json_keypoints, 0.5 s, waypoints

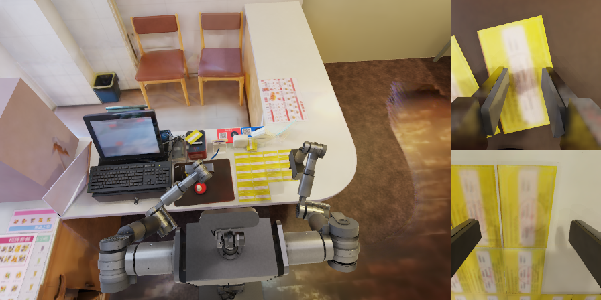R 472 -398 54, 0 1 -100, -100 0 0, 63. L 536 129 26, 33 -1 -94, 0 -100 1, 24. Camera -139 8 1390, 51 -2 -86, -6 -100 -2
{"right": {"points": [471.2, -398.7, 173.5, 513.4, -397.6, 53.7, 430.0, -397.9, 53.3]}, "left": {"points": [495.5, 129.9, 138.6, 535.7, 107.4, 25.7, 535.5, 151.2, 25.4]}}

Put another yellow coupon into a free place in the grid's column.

{"right": {"points": [468.0, -397.7, 169.3, 509.6, -397.5, 49.4, 427.3, -397.8, 49.1]}, "left": {"points": [496.0, 130.1, 133.4, 537.1, 109.2, 20.6, 537.1, 151.5, 20.7]}}
